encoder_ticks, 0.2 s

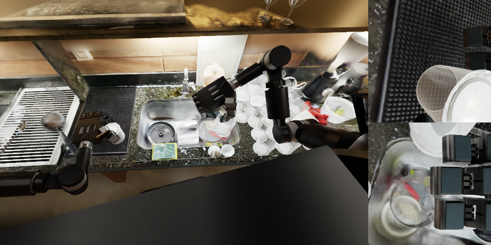R joints 126 -62 -79 -89 -98 -111 126, 393 -264 167, -9 -42 -90, -54 -74 40, 0, tips -114 -76 121, -85 -79 106, -55 -88 105, -34 -107 99. L joints -127 -50 7 102 48 -91 69, 497 236 67, -5 -16 -99, 82 55 -13, 56, tips -107 55 138, -132 141 131, -94 144 134, -66 158 127. Torso joints 119. Base. Head -14 57. Camera 40 -17 767, 53 -13 -84, -24 -97 0
3478,1344,1149,1032,936,781,3484,0,-114,-76,121,-85,-79,106,-55,-88,105,-34,-107,99,605,1476,2128,3207,2592,1010,2835,56,-107,55,138,-132,141,131,-94,144,134,-66,158,127,119,0,0,2048,1886,2700

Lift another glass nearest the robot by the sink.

3539,1311,1111,1054,908,788,3522,0,-114,-75,122,-85,-80,106,-55,-88,105,-34,-107,98,605,1476,2128,3207,2592,1010,2834,55,-107,55,138,-132,141,131,-93,143,134,-66,158,127,119,0,0,2048,1887,2699
